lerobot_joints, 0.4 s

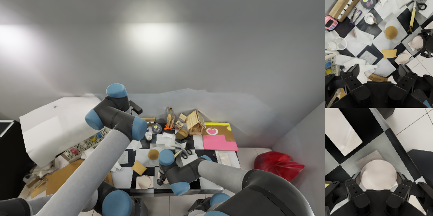R joints -152 -95 152 -147 -90 153, 183 19 26, 0 1 -100, -82 58 0, 75. L joints -205 -116 117 -90 -91 18, 327 219 301, -3 0 -100, -68 -73 3, 85. Camera -102 21 962, 68 2 -74, 2 -100 -1
{"right_j1.pos": -152.3, "right_j2.pos": -95.0, "right_j3.pos": 152.1, "right_j4.pos": -147.4, "right_j5.pos": -89.7, "right_j6.pos": 152.8, "right_grip.pos": 89, "left_j1.pos": -205.0, "left_j2.pos": -115.5, "left_j3.pos": 117.1, "left_j4.pos": -89.8, "left_j5.pos": -91.1, "left_j6.pos": 17.9, "left_grip.pos": 100}

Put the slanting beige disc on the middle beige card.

{"right_j1.pos": -152.2, "right_j2.pos": -92.6, "right_j3.pos": 152.8, "right_j4.pos": -150.4, "right_j5.pos": -89.7, "right_j6.pos": 152.9, "right_grip.pos": 77, "left_j1.pos": -205.0, "left_j2.pos": -115.5, "left_j3.pos": 117.1, "left_j4.pos": -89.8, "left_j5.pos": -91.1, "left_j6.pos": 17.9, "left_grip.pos": 100}
